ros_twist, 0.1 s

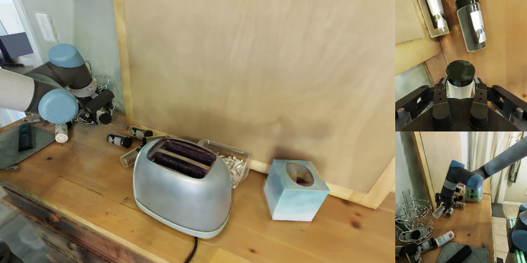R 500 57 93, 36 17 -92, -93 18 -33, 40. Camera 35 -561 526, 75 34 -57, 44 -90 5

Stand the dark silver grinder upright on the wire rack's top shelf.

twist: {linear: {x: -0.044, y: 0.001, z: 0.040}, angular: {x: -0.55, y: -0.16, z: 0.46}}
gripper: {position: 0.000}
